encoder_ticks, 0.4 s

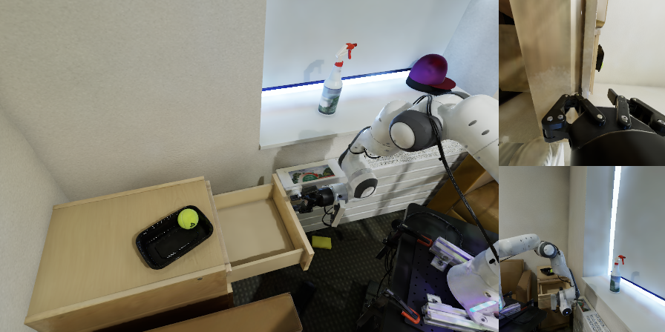R joints -30 75 -6 -98 104 86 -83, 569 -91 -52, 70 71 1, 0 -1 100, 65. Camera 387 560 822, 35 -61 -71, -86 -51 1
1703,2898,1979,932,3233,3029,1104,65

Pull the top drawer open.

1689,2999,1968,1034,3215,3016,1108,65
